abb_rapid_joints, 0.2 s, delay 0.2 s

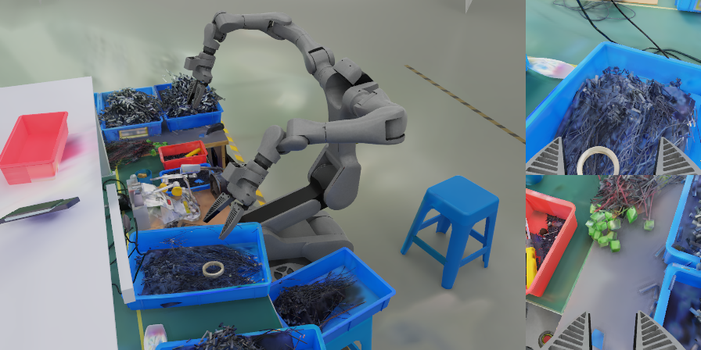R joints 84 -75 -159 -92 78 -69 31, 521 -471 176, 41 14 -90, 31 -95 0, 42. L joints -64 71 151 -112 -135 23 48, 651 403 168, 69 19 -70, 24 -97 -2, 88. Camera 888 1480 1112, -28 -77 -56, -94 34 0
T_ROB_R: MoveAbsJ [84.1,-74.5,-159.3,-92.4,77.8,-69.0,31.1], vmax, fine, tool0;
T_ROB_R: g_MoveTo 42.2;
T_ROB_L: MoveAbsJ [-64.4,71.0,151.1,-111.5,-135.0,22.5,48.4], vmax, fine, tool0;
T_ROB_L: g_MoveTo 87.8;

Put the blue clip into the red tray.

T_ROB_R: MoveAbsJ [75.2,-72.9,-156.4,-94.0,90.3,-70.3,17.3], vmax, fine, tool0;
T_ROB_R: g_MoveTo 43.7;
T_ROB_L: MoveAbsJ [-66.4,69.8,153.9,-111.5,-135.7,21.4,47.4], vmax, fine, tool0;
